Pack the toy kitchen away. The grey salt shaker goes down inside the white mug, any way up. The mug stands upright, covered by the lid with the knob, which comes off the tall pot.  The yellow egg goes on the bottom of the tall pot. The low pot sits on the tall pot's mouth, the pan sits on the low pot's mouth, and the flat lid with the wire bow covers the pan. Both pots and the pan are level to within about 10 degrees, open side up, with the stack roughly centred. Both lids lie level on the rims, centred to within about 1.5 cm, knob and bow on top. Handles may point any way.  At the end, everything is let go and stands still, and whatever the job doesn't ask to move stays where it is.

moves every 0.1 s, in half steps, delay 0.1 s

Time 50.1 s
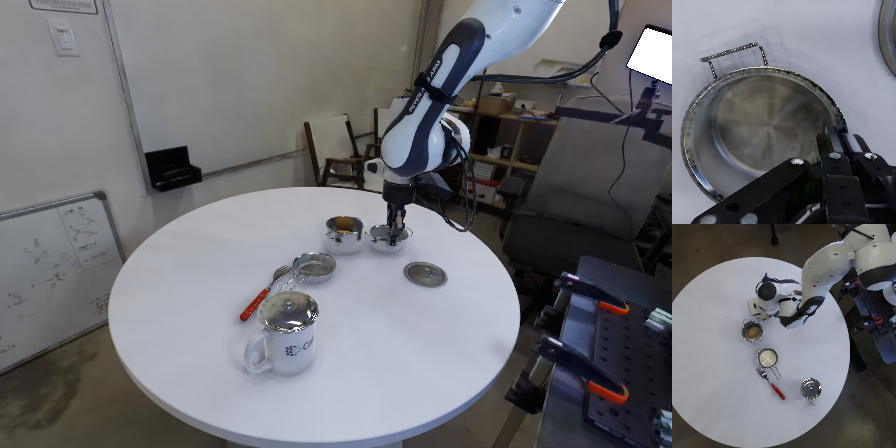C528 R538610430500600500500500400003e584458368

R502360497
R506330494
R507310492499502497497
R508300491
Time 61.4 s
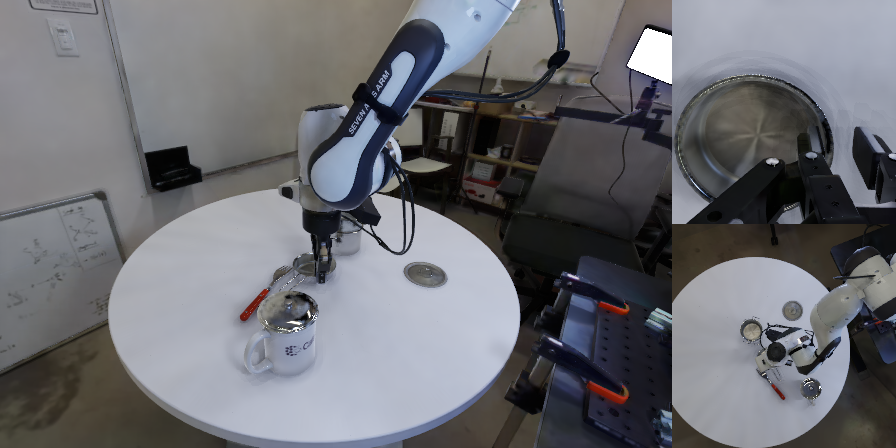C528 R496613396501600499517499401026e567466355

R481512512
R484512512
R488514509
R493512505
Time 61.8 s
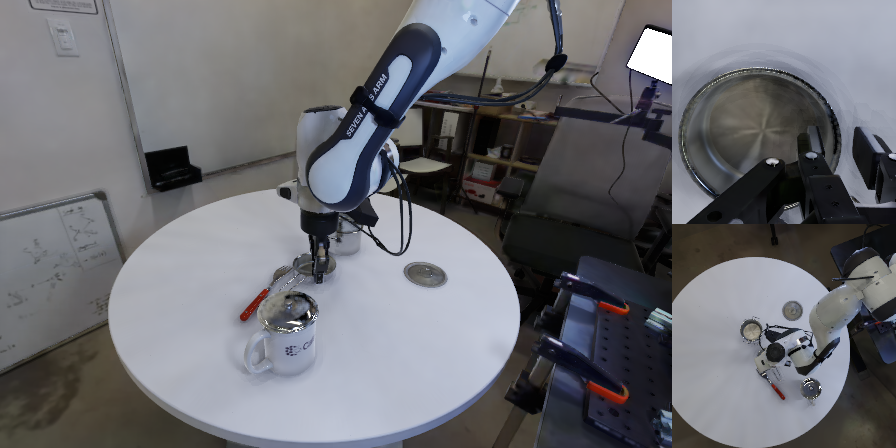C528 R494613397500600500517500401026e566467355

R496510502
R499504502
hold
R503496499
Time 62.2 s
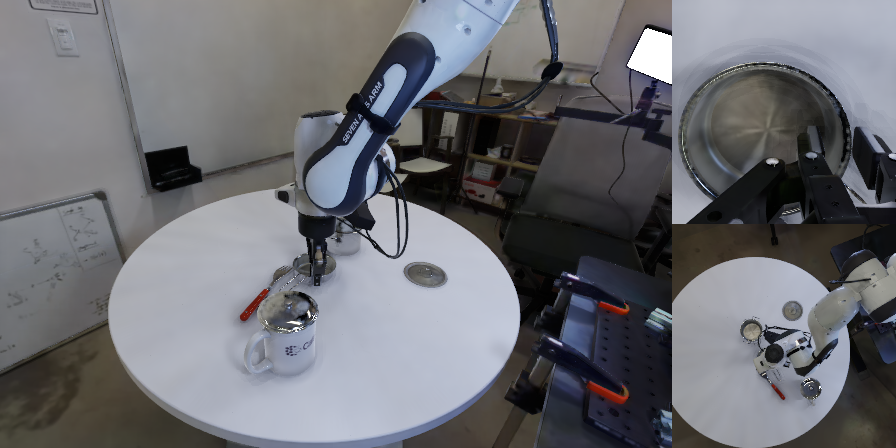C528 R493615397500600500517500401026e565469356

R504494500
R505496499
R505496499
R505496499
R505496499
R505496499
R504496498
R504494498
R501494498
R501494498
R502496497
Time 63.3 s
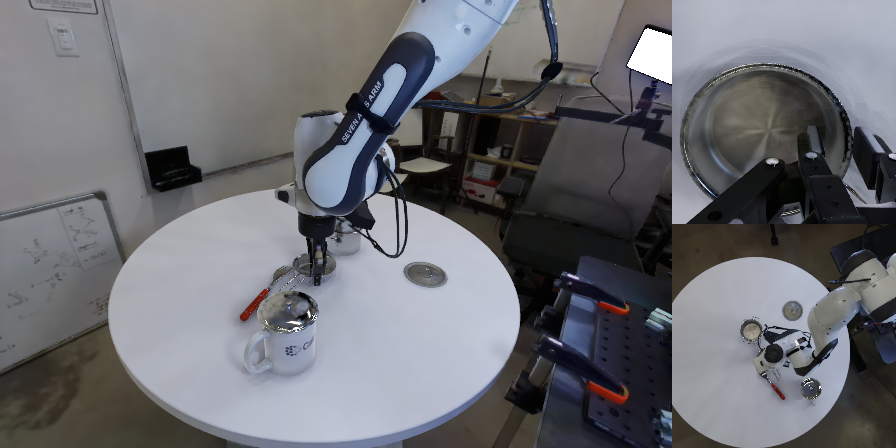C528 R493615397500600499517499401026e565469356

R504498498
R504500498
R504500498
hold
hold
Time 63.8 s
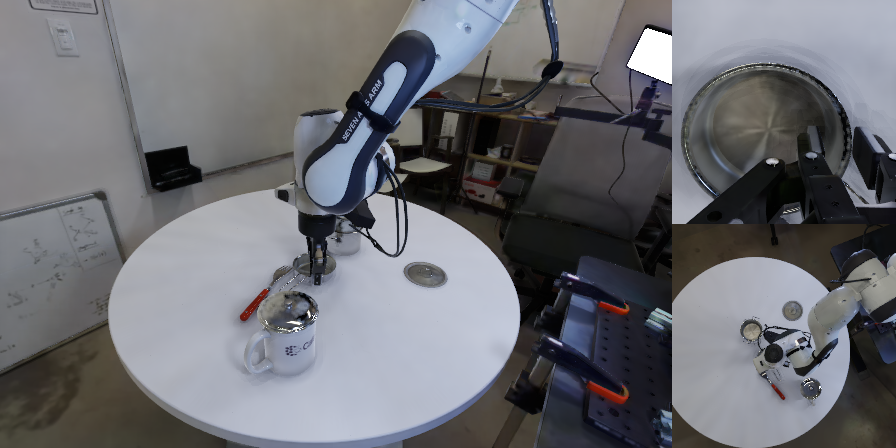C528 R493615397500600499517499401026e566469356

R501500498502500501475
R500500500502500501475
R498500499502500501478
R497500501502500501487
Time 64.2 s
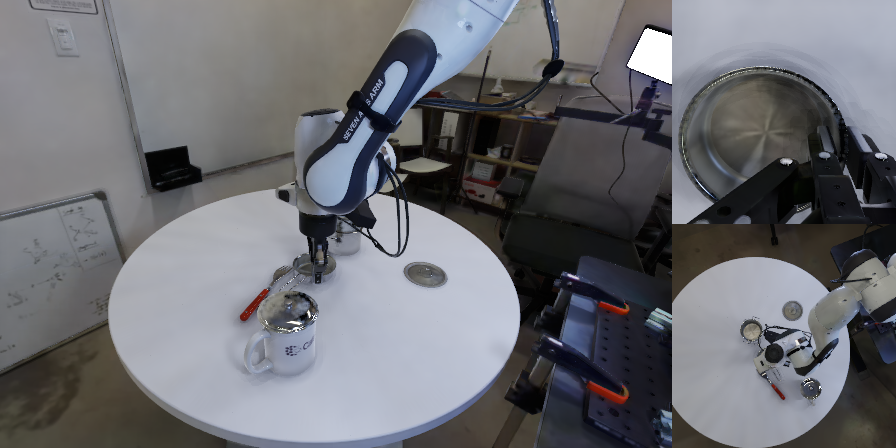C528 R494615397501600499517499401009e566468355

hold
R499504502
R499504502
R499504502
R500504500
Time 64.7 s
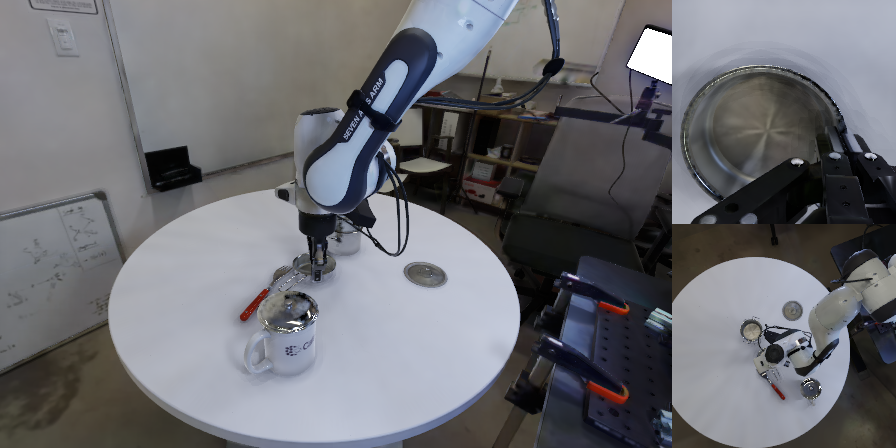C528 R494614397501600500517500401004e566468355

R500504500
R500504500
R500504500
hold
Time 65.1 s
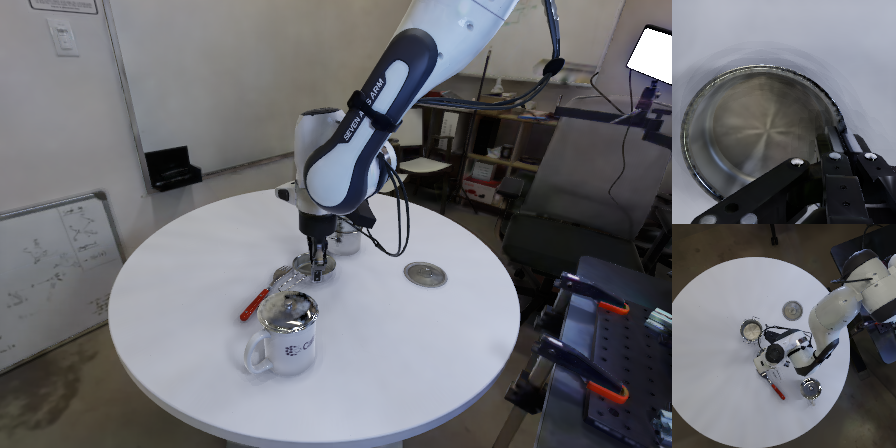C528 R493614397500600500517500401004e566468355

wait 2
R504486498
R507468495
R507432495
R507396495
R508356502500504500497
R515328506498510499497
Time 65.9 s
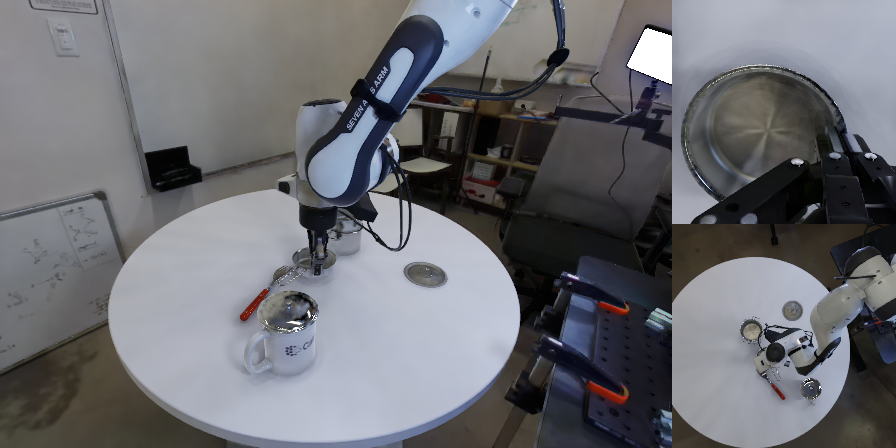C528 R493610397499600501517501401004e567465354

R535326540497520498497
R552336571497528498497
R563376607495532497497
R564414626494534499497
